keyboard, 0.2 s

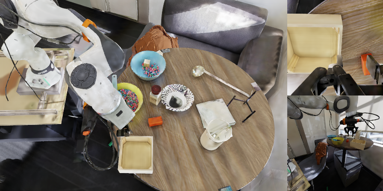R -53 721 293, 28 96 0, 1 0 100, 44. Camera 840, 0 86 51, 100 0 0

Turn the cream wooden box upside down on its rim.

> d10 f20 s9 e1 l2
